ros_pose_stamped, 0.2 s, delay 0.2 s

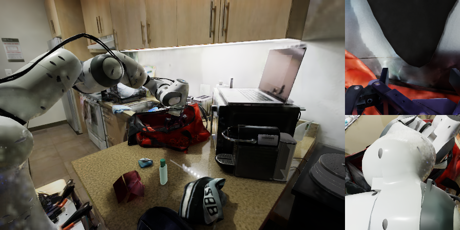R 762 218 72, 7 30 -95, 96 -27 -2, 88. Camera 93 -515 530, 63 70 -33, 74 -67 -2
pose: {position: {x: 0.7615, y: 0.2184, z: 0.0722}, orientation: {x: -0.787, y: -0.598, z: -0.118, w: 0.100}}
gripper: {position: 0.0880}

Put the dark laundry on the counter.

pose: {position: {x: 0.7649, y: 0.2201, z: 0.0278}, orientation: {x: -0.783, y: -0.602, z: -0.123, w: 0.097}}
gripper: {position: 0.0882}
